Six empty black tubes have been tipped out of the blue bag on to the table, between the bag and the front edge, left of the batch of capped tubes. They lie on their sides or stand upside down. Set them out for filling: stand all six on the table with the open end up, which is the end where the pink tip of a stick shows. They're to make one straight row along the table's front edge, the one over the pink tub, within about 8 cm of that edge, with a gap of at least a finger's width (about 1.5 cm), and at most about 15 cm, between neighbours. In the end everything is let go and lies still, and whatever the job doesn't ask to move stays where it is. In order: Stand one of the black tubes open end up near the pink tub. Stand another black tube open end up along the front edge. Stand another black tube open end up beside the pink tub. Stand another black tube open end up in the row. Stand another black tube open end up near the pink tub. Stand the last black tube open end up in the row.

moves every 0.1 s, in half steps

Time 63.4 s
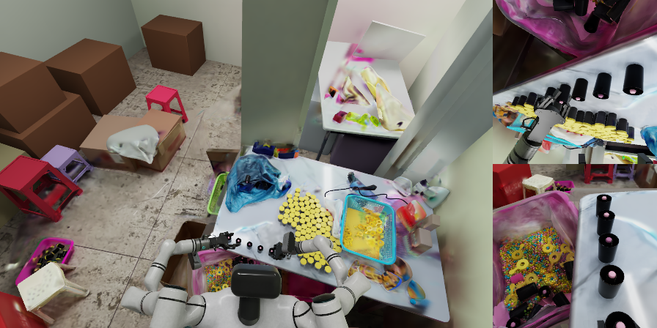C552 R543828361438577514522500598029e607748301 L496796366586540531458524588063e414756290

R497498500500500500512
R502492499500500500520
R506486498500500500512
R521464492500500500507
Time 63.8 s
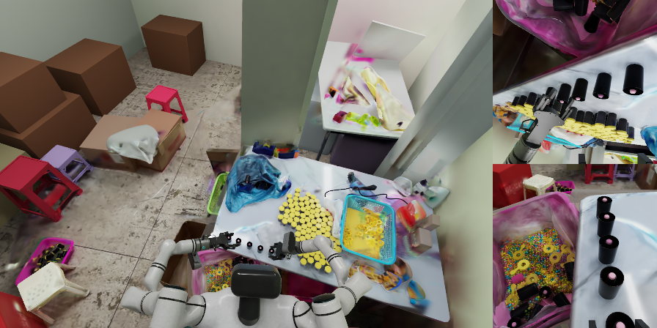C552 R544825361438577514521500598049e609747300 L496796366586540531458524588063e414756290

R532440490
R552428483500500500515
R561424476500500500515
R555442478499502498509
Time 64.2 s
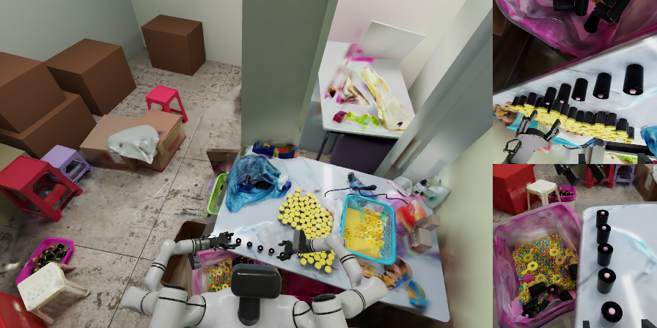C552 R553811357437577514521499598062e617740295 L496796366586540531458524588063e414756290

R540460481
R519480489e508496484
R508494497e500506493
hold
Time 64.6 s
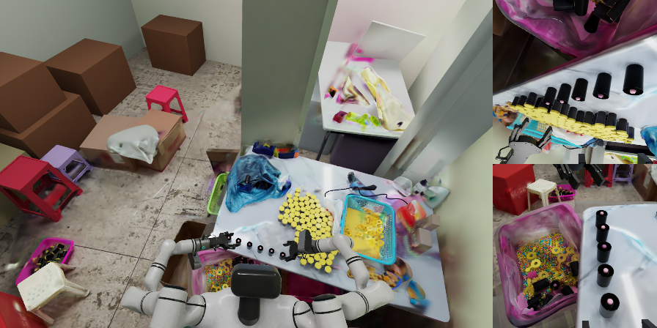C552 R557808355438577514521500598063e619738293 L496796366586540531458524588063e414756290

hold
hold
hold
hold
